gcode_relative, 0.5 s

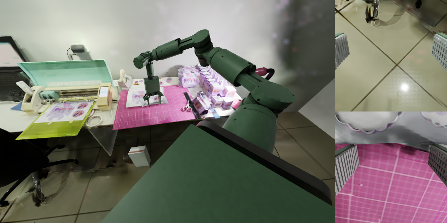R 599 -468 14, -2 1 -100, -44 -90 0, 75. L 605 435 -214, 72 2 -69, 0 -100 -3, 85. Base. Head -49 46. Camera 92 -42 581, 47 -54 -70, -76 -65 -1

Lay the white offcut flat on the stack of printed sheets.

T1 G91 G1 X4.3 Y-0.4 Z0.0 A0.0 B0.0 C0.0 S76.8
